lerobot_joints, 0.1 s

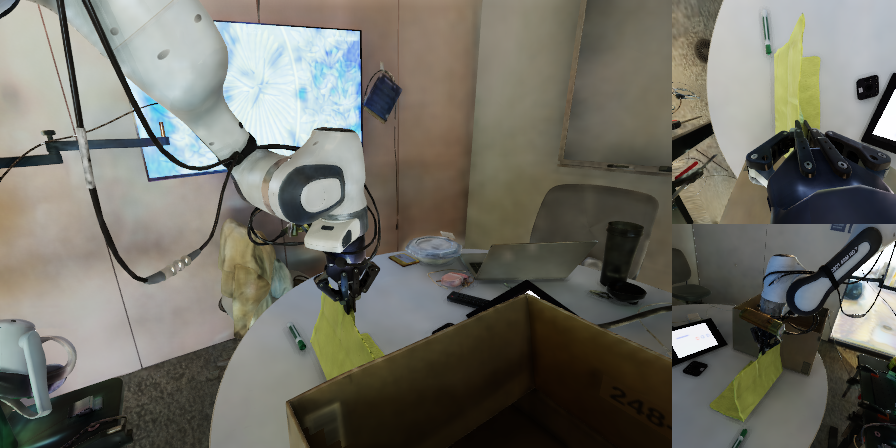R joints 1 29 12 -112 -4 146 110, 624 148 221, 7 8 -99, 99 -12 6, 9. Camera 367 -367 585, 40 86 -31, 90 -43 -5
{"j1.pos": 1.2, "j2.pos": 29.3, "j3.pos": 11.6, "j4.pos": -112.1, "j5.pos": -3.5, "j6.pos": 146.4, "j7.pos": 109.5, "grip.pos": 10}

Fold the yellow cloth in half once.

{"j1.pos": 4.3, "j2.pos": 39.6, "j3.pos": 8.2, "j4.pos": -101.4, "j5.pos": -5.6, "j6.pos": 146.6, "j7.pos": 111.9, "grip.pos": 0}
